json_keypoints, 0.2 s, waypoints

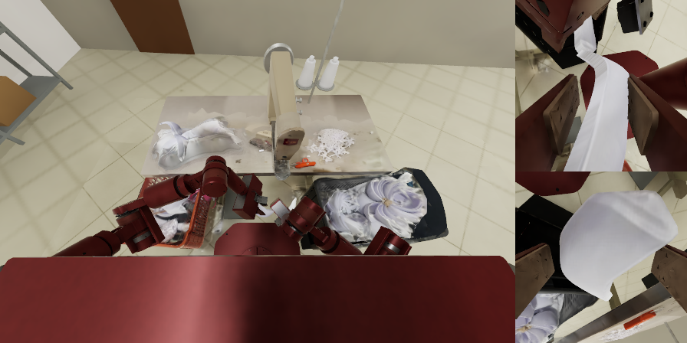R 243 -122 5, 39 -12 -91, 73 65 22, 74. L 241 -22 60, -22 -49 -85, -97 22 13, 31. Base. Head 0 63. Camera 80 0 703, 45 0 -89, 0 -100 0
{"right": {"points": [196.5, -107.6, 115.2, 208.6, -152.5, -5.0, 277.0, -91.5, 15.9]}, "left": {"points": [267.9, 36.4, 161.4, 216.5, -16.1, 63.2, 265.5, -27.5, 56.7]}, "base": [0.0, 0.0, 0.000], "head": [0.000, 1.101]}

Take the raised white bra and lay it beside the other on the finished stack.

{"right": {"points": [189.9, -107.2, 130.7, 202.2, -153.0, 10.8, 270.7, -92.0, 31.5]}, "left": {"points": [268.1, 36.5, 161.3, 231.4, -19.4, 61.1, 250.8, -23.9, 58.6]}, "base": [-0.1, -0.1, 0.000], "head": [0.000, 1.099]}
